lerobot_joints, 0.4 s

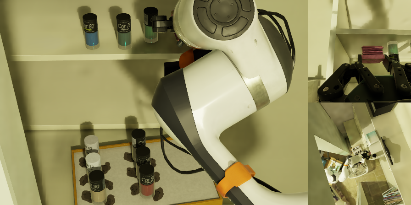R joints 16 58 103 -55 -96 114 29, 695 -500 1058, 65 -53 -54, 63 77 0, 49. Camera 169 65 1504, 57 -52 -63, -68 -74 -1
{"j1.pos": 16.3, "j2.pos": 58.1, "j3.pos": 102.6, "j4.pos": -54.7, "j5.pos": -96.1, "j6.pos": 114.3, "j7.pos": 29.2, "grip.pos": 56}

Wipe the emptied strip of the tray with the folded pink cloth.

{"j1.pos": 17.6, "j2.pos": 60.3, "j3.pos": 101.7, "j4.pos": -54.3, "j5.pos": -98.1, "j6.pos": 115.9, "j7.pos": 29.0, "grip.pos": 11}
